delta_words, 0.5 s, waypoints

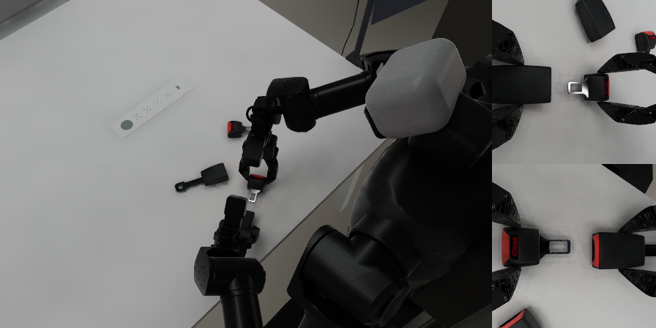R 33 1192 674, -5 97 -23, -97 1 26, 50. L -10 1194 532, 18 74 65, 96 0 -26, 49. Camera 1216, 0 85 52, 100 0 0

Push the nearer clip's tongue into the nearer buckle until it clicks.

R left 6 down 2 near 8 tipaway 0 close 41 L down 4 tipaway 0 close 44
